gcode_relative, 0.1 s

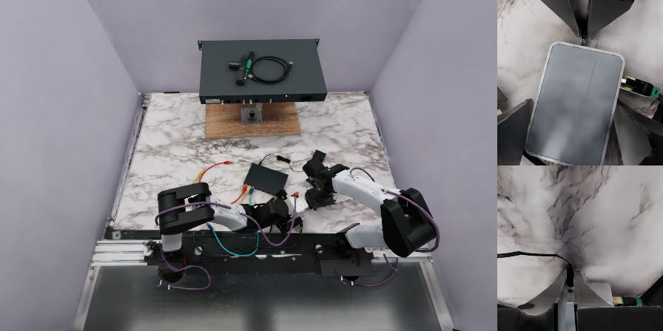R 159 -201 20, 2 -9 -100, -98 -19 0, 7. L 135 -116 23, 41 -74 -54, -90 -43 -8, 79. Camera -171 38 933, 49 -1 -87, -1 -100 0

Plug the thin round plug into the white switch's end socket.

T1 G91 G1 X0.5 Y0.0 Z0.1 A0.0 B0.0 C0.0 S0.0
T2 G91 G1 X0.0 Y0.0 Z0.0 A0.0 B0.0 C0.0 S57.7
